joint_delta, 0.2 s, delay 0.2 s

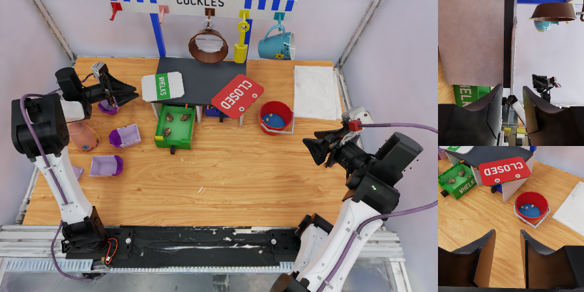R joints -39 37 45 -40 -67 -31, 221 -289 261, 82 53 -21, 54 -84 0, 33. L joints 14 127 72 41 79 -75, 466 242 129, 42 -91 -6, 4 -5 100, 30. Camera -112 -39 855, 46 -1 -89, 0 -100 2

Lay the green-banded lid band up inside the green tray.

R500500500500500500501 L502499501493505516501
